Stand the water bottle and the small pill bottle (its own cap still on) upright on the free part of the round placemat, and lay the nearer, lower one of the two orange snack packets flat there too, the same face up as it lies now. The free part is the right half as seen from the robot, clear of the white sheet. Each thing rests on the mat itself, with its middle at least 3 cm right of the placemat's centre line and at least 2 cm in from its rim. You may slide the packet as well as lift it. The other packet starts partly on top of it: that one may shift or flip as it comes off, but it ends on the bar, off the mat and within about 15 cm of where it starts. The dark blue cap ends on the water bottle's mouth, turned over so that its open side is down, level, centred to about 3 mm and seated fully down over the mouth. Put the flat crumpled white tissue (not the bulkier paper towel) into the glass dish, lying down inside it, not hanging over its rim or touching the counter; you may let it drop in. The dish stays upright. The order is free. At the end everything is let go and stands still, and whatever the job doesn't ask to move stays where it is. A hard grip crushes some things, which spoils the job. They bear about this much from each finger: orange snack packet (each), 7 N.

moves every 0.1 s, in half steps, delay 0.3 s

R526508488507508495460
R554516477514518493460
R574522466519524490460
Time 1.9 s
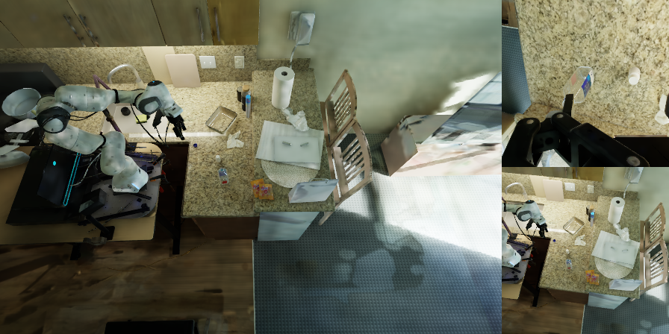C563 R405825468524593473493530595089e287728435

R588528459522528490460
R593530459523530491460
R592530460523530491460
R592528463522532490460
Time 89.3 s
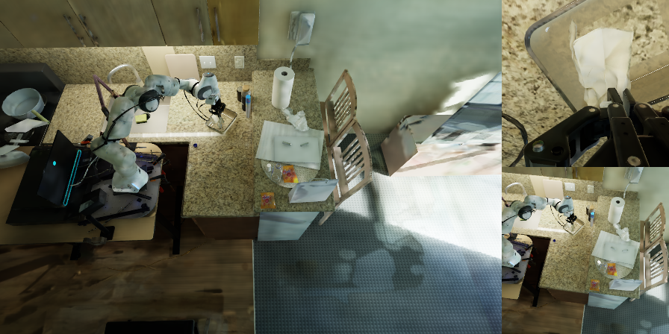C563 R447884551510598485586499551009e359767490

hold
hold
hold
R500498497
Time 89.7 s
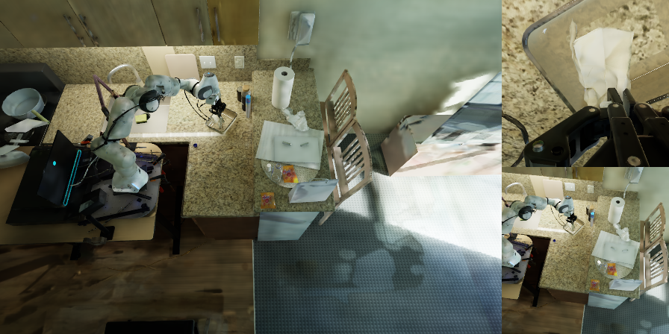C563 R447884551509599486586499551009e360767490

R500498497
R500498497
R500498497
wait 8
R506526502
R515556507
R516560509
R533572520
R544572532
R544558535
R544554535
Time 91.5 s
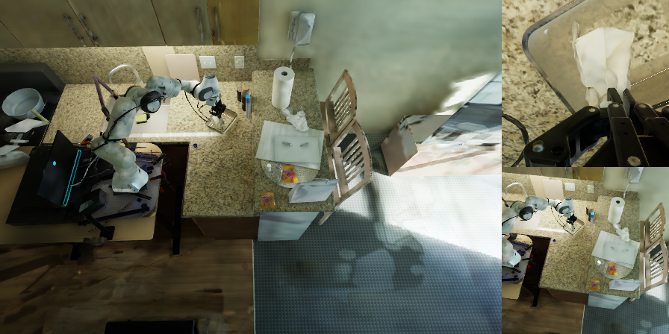C563 R447889550508599485586501550009e361771490

R540550534
R535546533
R529542530
R525540526
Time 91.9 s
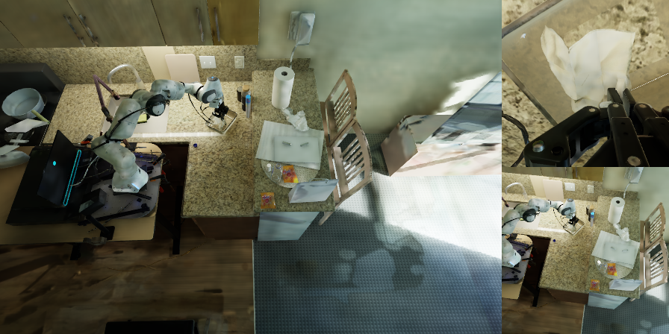C563 R452895553509598485586499551009e365778491

R519538524
R514536520
R512536520
R510534519
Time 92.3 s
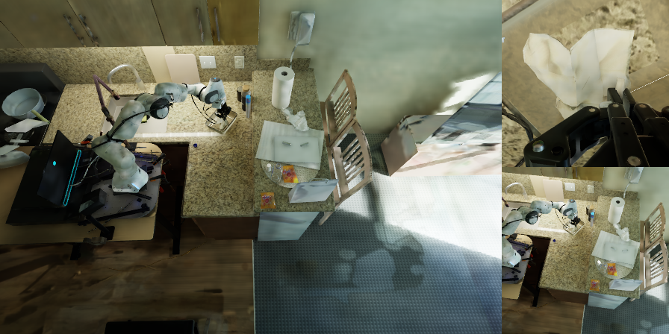C563 R456899555510598485586499551009e367785492

R508532518
R507526516
R504522514
R502518513
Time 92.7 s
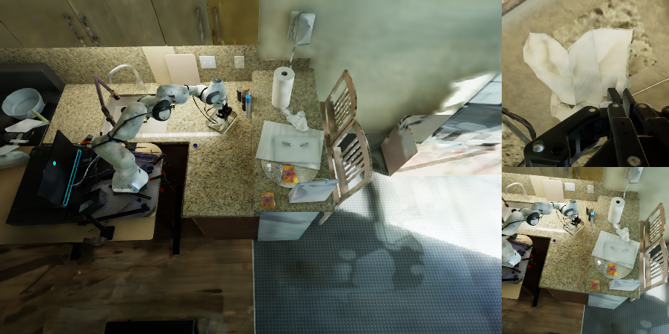C563 R457902556510598485586499551009e369789492

R501516511
R499516510
R499516510
R499514510
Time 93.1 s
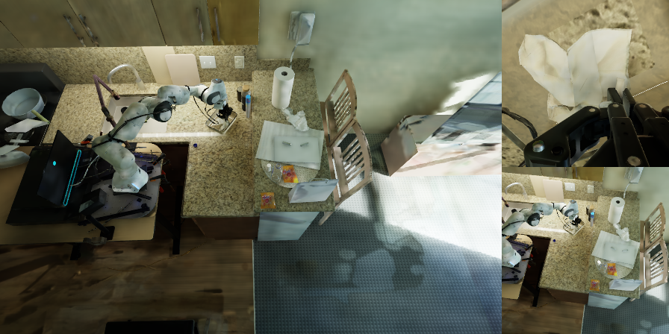C563 R458902556510598485586499551009e369791492

R501510508
R500506506
hold
hold
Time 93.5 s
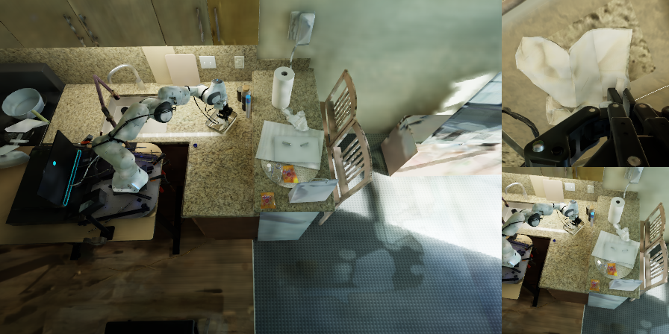C563 R457904557509599485586500551009e369793492

R501496498
R500496497
hold
hold
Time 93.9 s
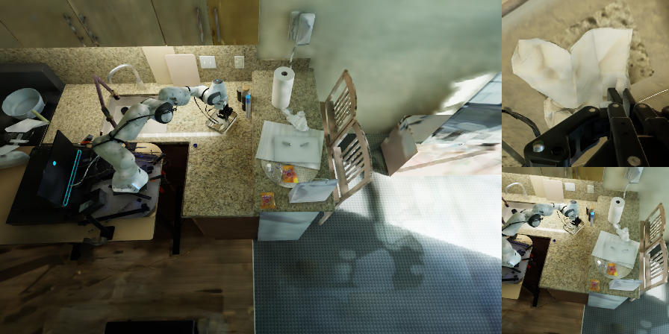C563 R458905558509599486586499551009e370794492

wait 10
R498498499499500502531
R498498499499500502531
R498498499499500502530
R499498502500500500522
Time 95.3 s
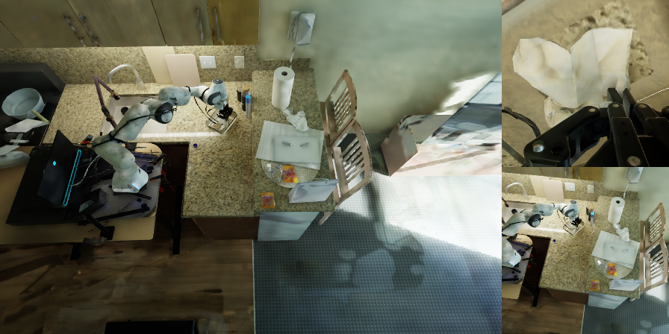C563 R458905558509599486586499551009e370794492

R500498503500500500513
hold
hold
hold
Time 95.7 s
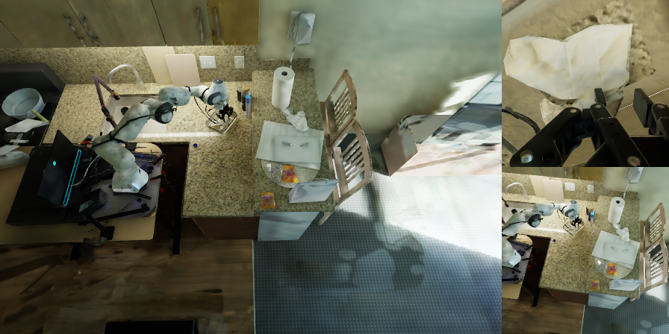C563 R458905557509599485586500551040e370794492

hold
hold
hold
hold
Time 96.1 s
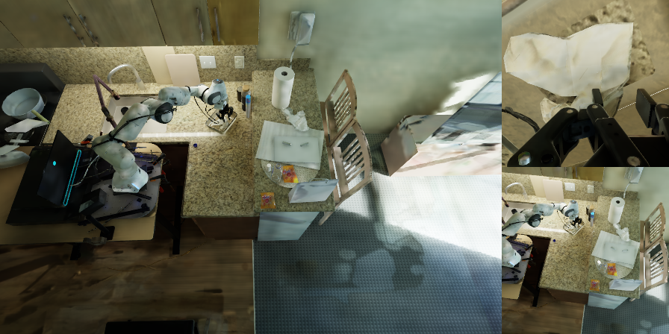C563 R457904558509599485586500551040e370793492

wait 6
R501456498
R503412500
R492378488502500501526
R481362473503500503526
R459396446516500509524
R437436425528500516515
R419478413537500521506
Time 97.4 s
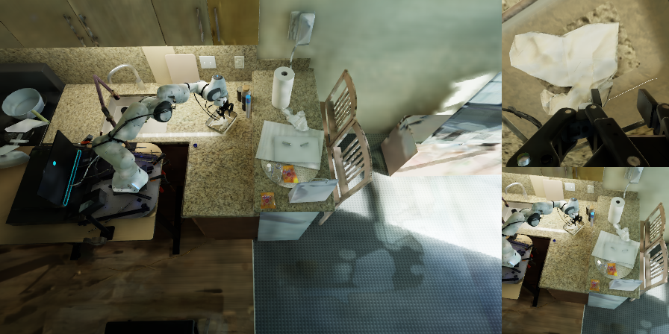C563 R459891560509599488587498550051e369786490

R409502404541502522500
R420506415533500517500
R416504417534500516500
R413500420537500516500
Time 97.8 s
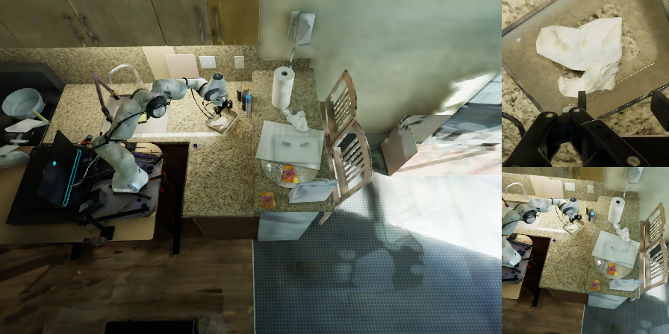C563 R453884552500600503588498548067e368769484

R427498432531500510500
R430496422532502512500
R428498418535502511500
R439498430529502509500
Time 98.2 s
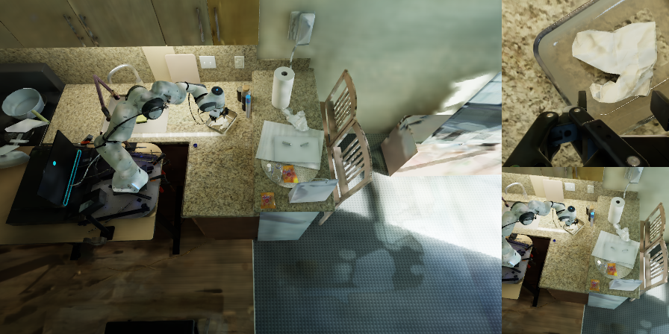C563 R444887544490598520589499546066e369758474

R438500418529502509500
R435500416532504509500
R443500428526504506500
R440504420528504508500
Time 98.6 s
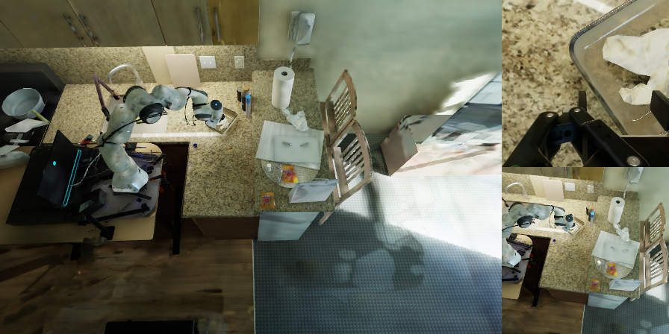C563 R436887536483592536589499545066e371752464

R437506417529504509500
R443504428525504508500
R437506420528502511500
R433506419531504513500
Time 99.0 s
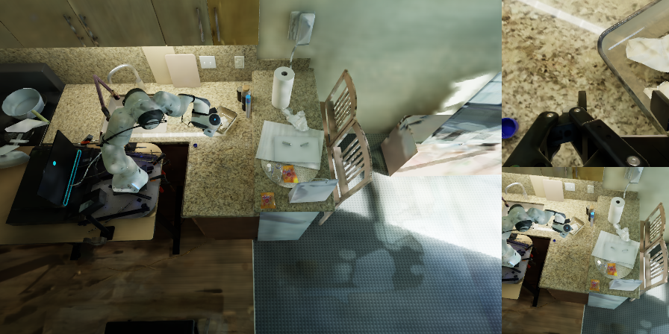C563 R429888528478583552590498543066e374749455

R441504431525502511500
R437512425526504512500
R435518426530504515500
R444520439524504512500
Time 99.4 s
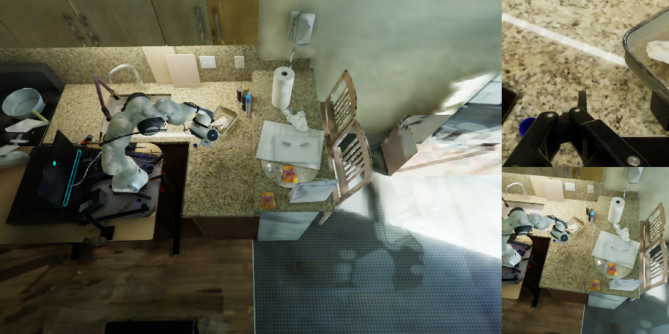C563 R422889520473571565591498541066e377748446

R444530436525504514500
R446536440525504514500
R445540445524504512500
R457536455518504510500
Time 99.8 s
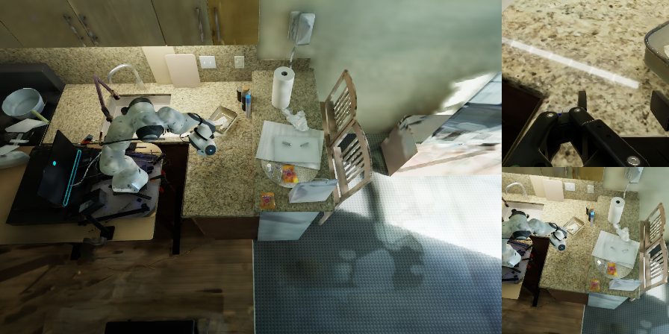C563 R415890511469559574592498539066e380749439

R462534462515504507500
R466532466512504508500
R466530469510502506500
R469530468510502506500
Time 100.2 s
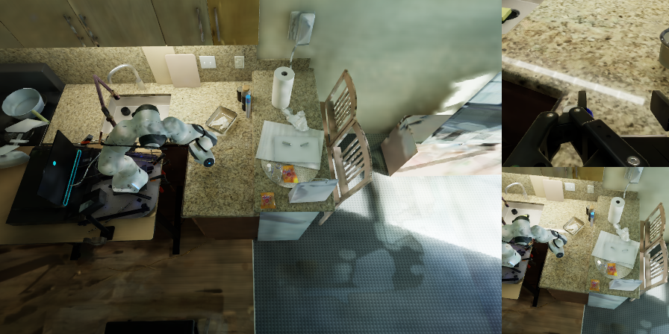C563 R410893506467548581593499538066e384754433

R474528469508502507500
R476528469506502505500
R479528469506502505500
R481528470506502505500
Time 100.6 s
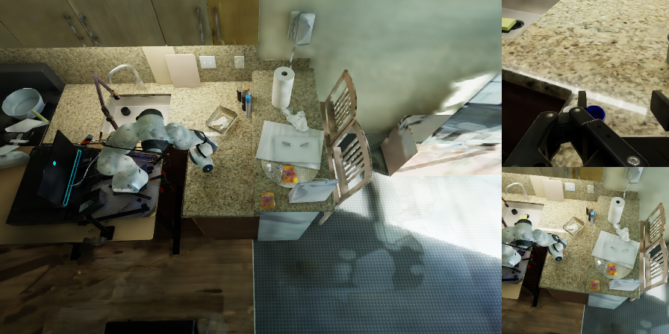C563 R407895504467541585593499537066e387757429

R481528473505500504500
R484526476
R484522479
R486520480
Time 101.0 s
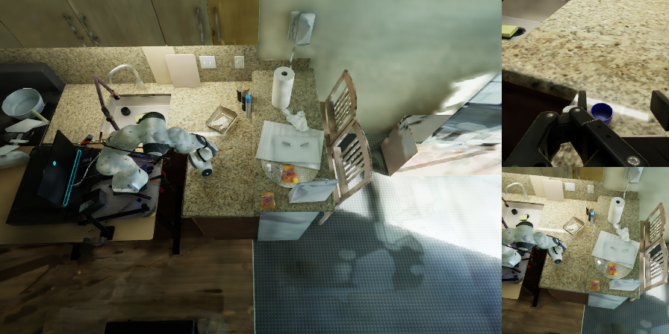C563 R406896502467537587593499536066e389760427

R486518480
R486518480
R486518480
R486516483
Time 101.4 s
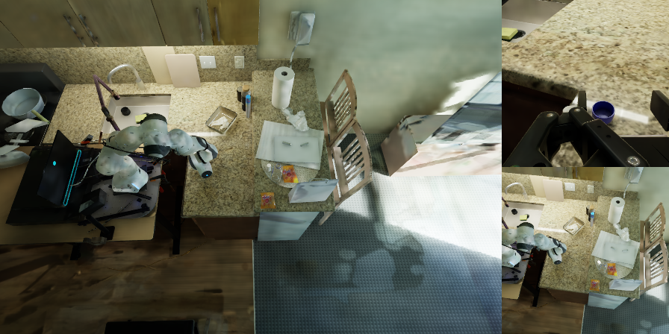C563 R406897502467536588593498536066e389761426

R489512488
R492508493
R494502498
hold
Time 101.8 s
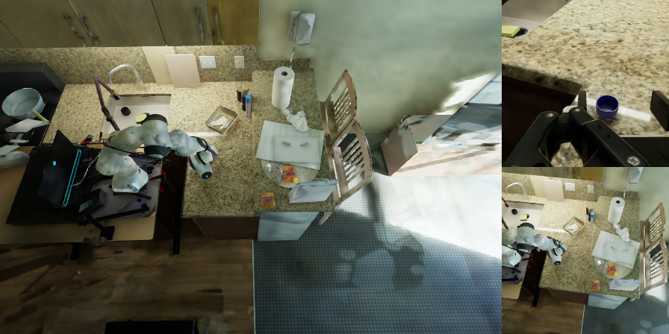C563 R404899500466536587593499536066e390762426

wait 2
R494514513
R492528525
R488538532
R491540535
R499540536
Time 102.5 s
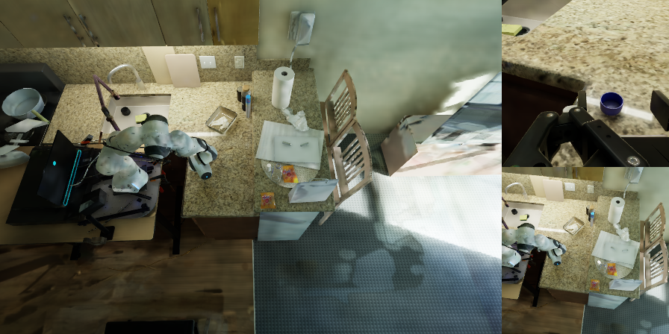C563 R403900500466536587593500537066e390763426

R507536532
R511534528
R512530526
R512526523
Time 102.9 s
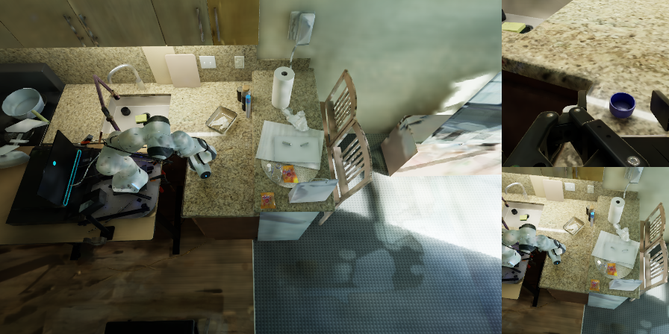C563 R400904503464536586592500538066e392766427

R510524522
R512526520
R512526520
R512524520
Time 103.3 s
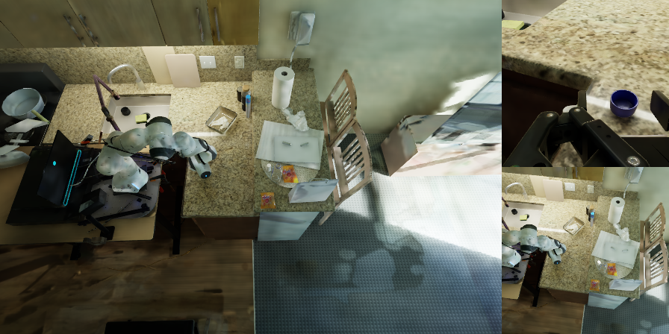C563 R400907504464536586592500538066e393769427

R511518518
R513514516
R513512516
R513510516
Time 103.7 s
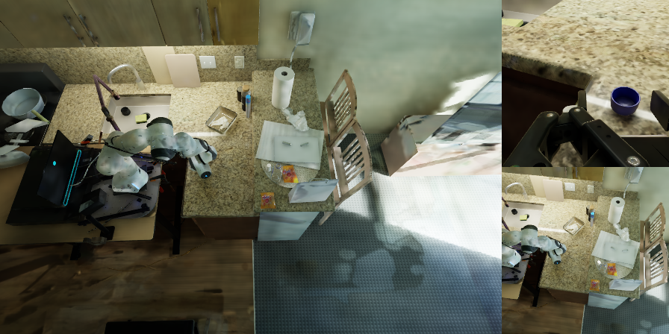C563 R400908505464536586592500538066e394770428

R511510515
R508510512
R506508508
R505504504
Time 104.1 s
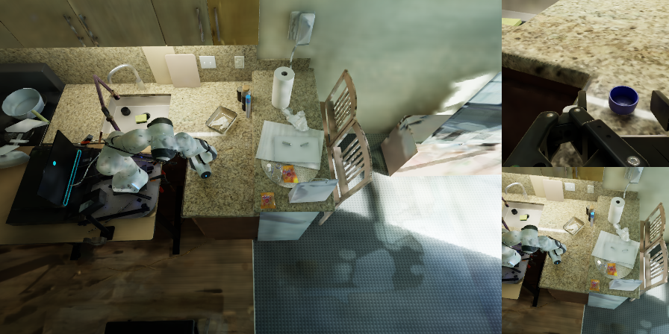C563 R401909506465536587593500537066e394771428

R503502500
hold
hold
hold
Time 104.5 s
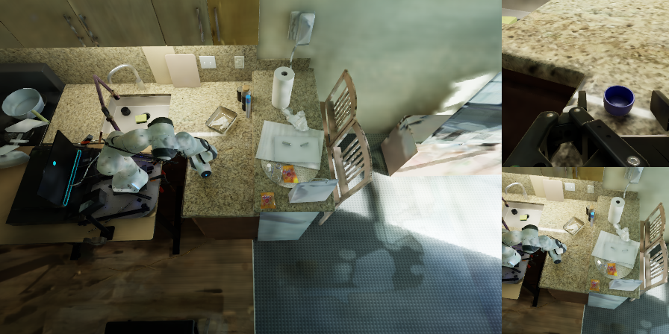C563 R401910507466537587593500537066e395772429

R500498497500502500460
R500498497500502500460
R498498499500500500460
R497498497502500501460
R497498497502500501460
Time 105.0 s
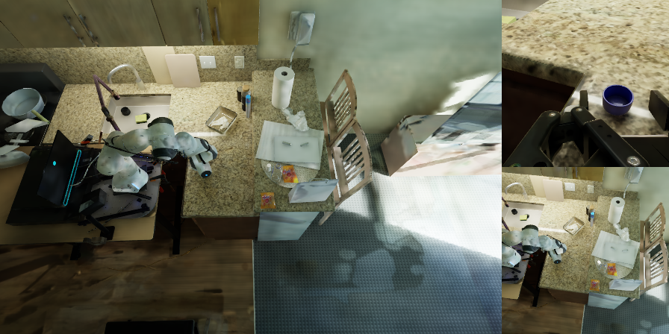C563 R402910507466537587593500536054e395772429

R497498497499500502464
R497498497499500502471
R497498497499500502471
R497498497499500502471
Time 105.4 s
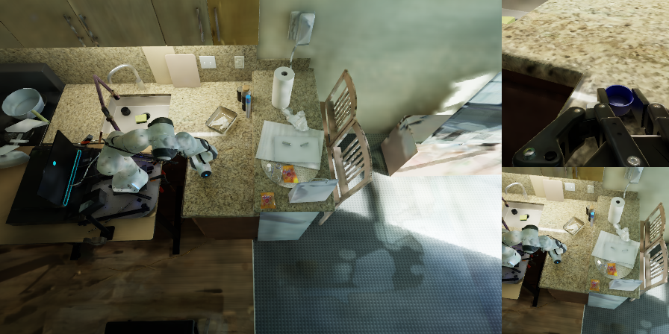C563 R402910507467537587593500536029e395772429

R497498497
R497498497
R497498497
R497498497
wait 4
R498468499
R498438499
R503406497495498485490
R508380497488498468490
R516368490482500456490
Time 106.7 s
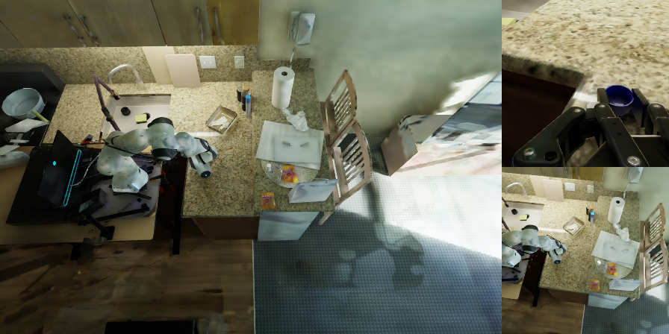C563 R401909507467537587593501536029e393768429

R517362483480500446490
R522366471478498442490
R526372464478498442490
R535378456478498442490
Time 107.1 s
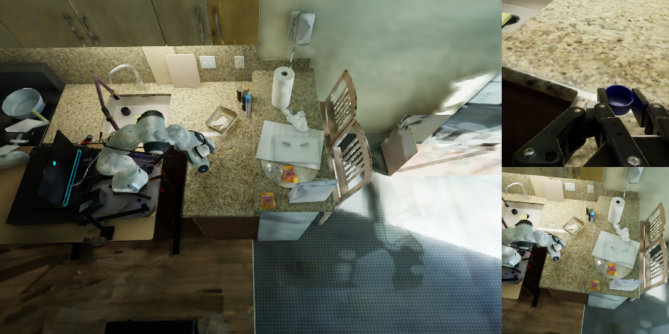C563 R404894506473547584593489536029e383753430

R542384454478498442490
R552388452481498442490
R557392452481498442490
R564396450481496442490
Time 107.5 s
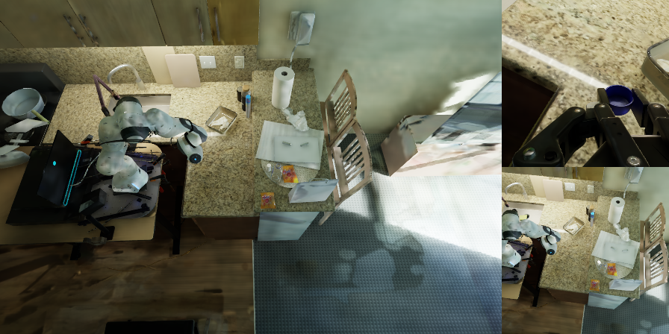C563 R410878501487562577587470539029e364735433

R570400446481496442490
R575404446481496442490
R582408444483496443490
R581418446485496447490
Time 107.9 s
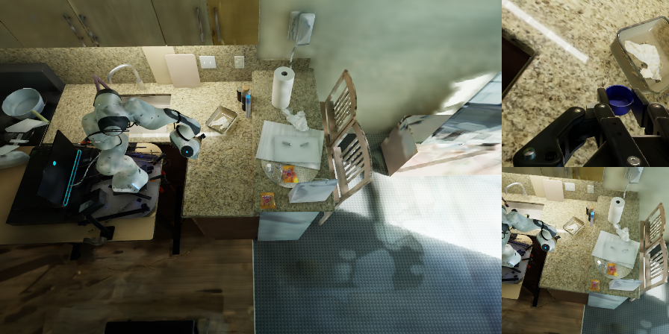C563 R420865492505571570577452543029e346726435

R578428449486494451490
R570440458488494458490
R572444459488494458490
R578446461488494458490
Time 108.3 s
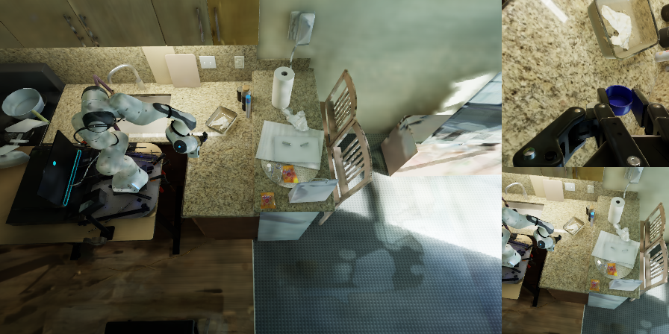C563 R431854482524575562563440549029e335723436

R581446464490494460490
R589446463490494460490
R593446462490496460490
R595448463490496460490
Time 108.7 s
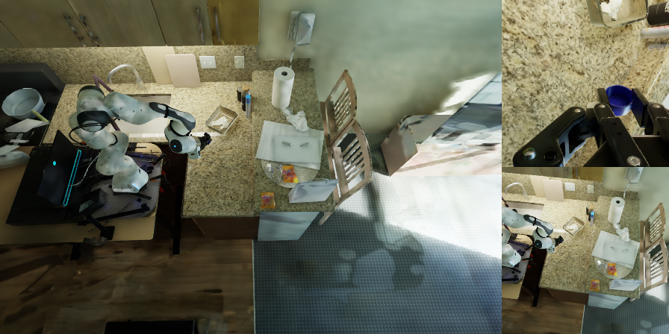C563 R439848474536574556552434554029e332723436

R598450463488494458490
R602454461488494458490
R603460462487494460490
R608466460487494460490
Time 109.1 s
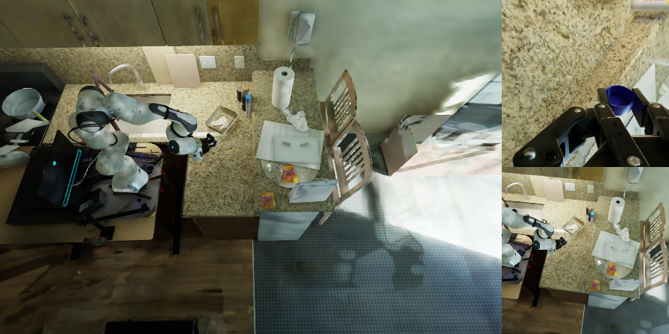C563 R449842467549570552539429559029e332723435

R612470459486496461490
R610474460486496461490
R613476457486496461490
R616476457484496460490
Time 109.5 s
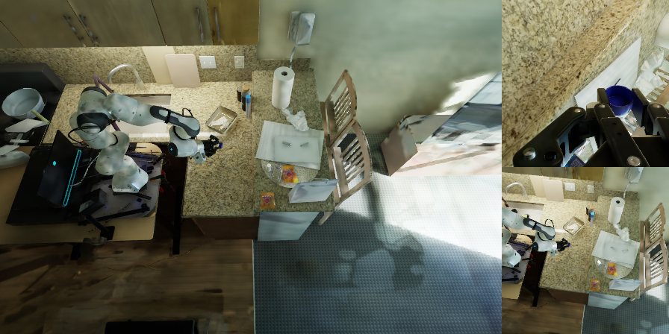C563 R460836459561564548526427564029e335723434

R613476457486496461490
R616476460484496460490
R619476460485494459490
R615476464485494459490
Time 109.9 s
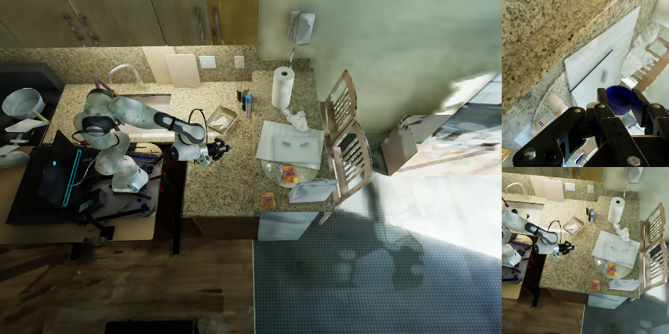C563 R471833451571556543514429569029e341725431

R618478461484496457490
R619480460482496456490
R613482463485496459490
R615482461484496457490
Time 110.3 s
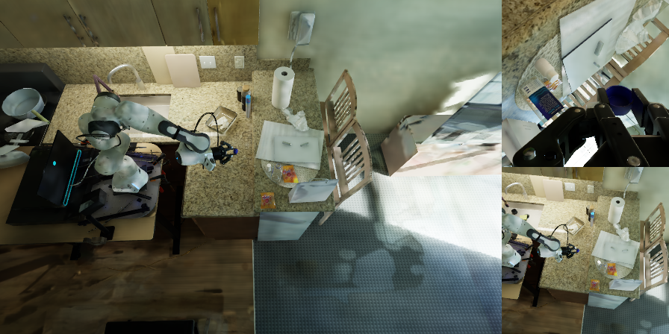C563 R483830445579546540502433574029e348727428

R619484460482498456490
R609484465483498459490
R612488464482498456490
R616488463479500453490
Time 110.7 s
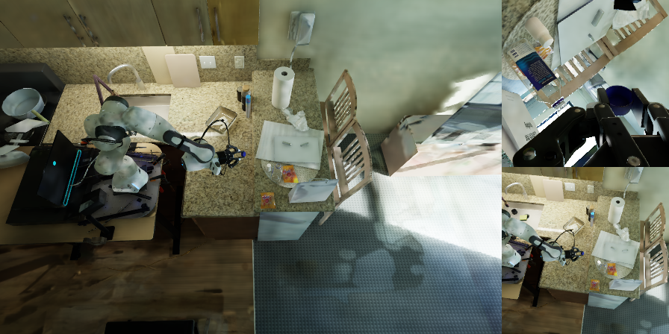C563 R495828439586534538490438578029e356730425

R604490468483500459490
R608492466480500456490
R612492467478500452490
R596492474483500459490
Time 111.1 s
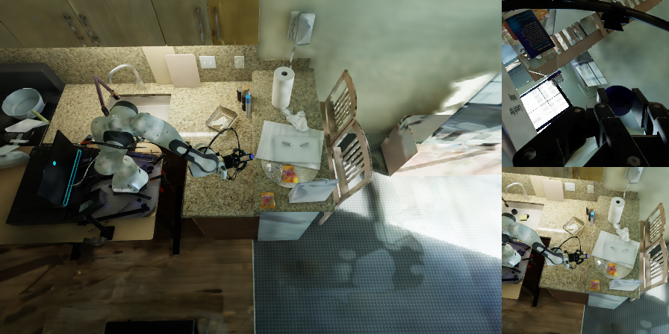C563 R506827433591520537479447582029e364735422

R602498474481502455490
R606498475479502451490
R615498477476502445490
R616504478474502441490
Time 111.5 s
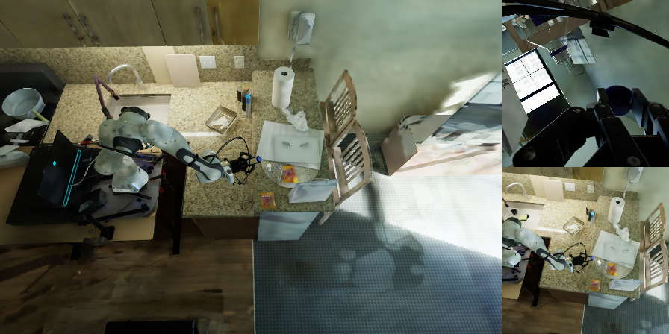C563 R516826429593507536470457585029e372742419

R612510486474502441490
R606514493476502442490
R586512498479504453490
R575510504481504457490
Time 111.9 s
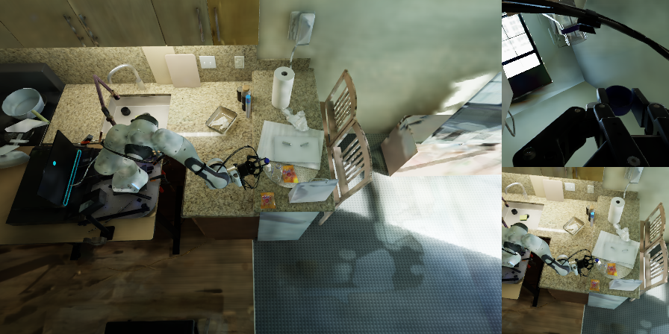C563 R528825426592488537461474588029e382752416

R566506509481504460490
R561502512481502460490
R552502513483502464490
R542508512487502473490e537578524
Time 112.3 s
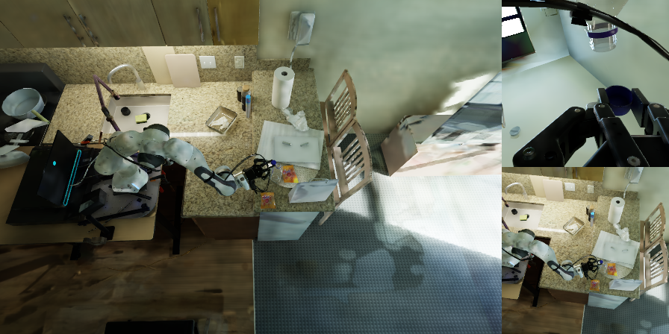C563 R536828425589474538458487590029e390765414

R534512513490502481490e530564526
R530514515492502485490
R524512518493502486490
R521510515495502488490
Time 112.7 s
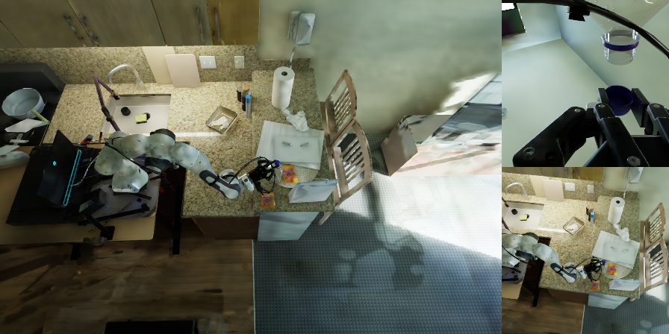C563 R541830425586467538458495590029e394773414

R518506510493502489490
R516502509493502489490
R516498509492502488490
R515496510493500489490
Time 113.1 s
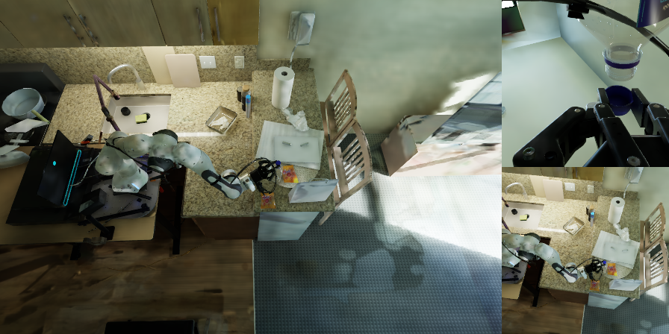C563 R542832426586467538458495590029e395776415

R514496512493500489490
R514498512493500489490
R511498512495502490490
R509500508497502492490
